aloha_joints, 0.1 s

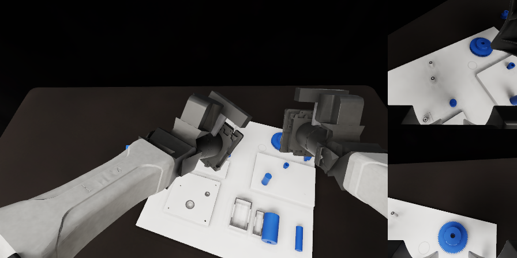R joints -4 109 72 -2 1 0, 496 -282 67, 76 -6 -64, -7 -100 0, 45. L joints -35 129 101 -14 10 9, 468 -97 58, 51 -55 -66, -74 -67 0, 32. Camera 175 -36 559, 59 0 -80, 0 -100 -1
[-0.606, 2.255, 1.766, -0.246, 0.168, 0.156, 0.44, -0.062, 1.911, 1.252, -0.043, 0.009, 0.005, 0.60]

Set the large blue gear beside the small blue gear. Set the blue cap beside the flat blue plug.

[-0.611, 2.287, 1.805, -0.252, 0.159, 0.150, 0.44, -0.063, 1.949, 1.294, -0.053, 0.008, 0.003, 0.60]
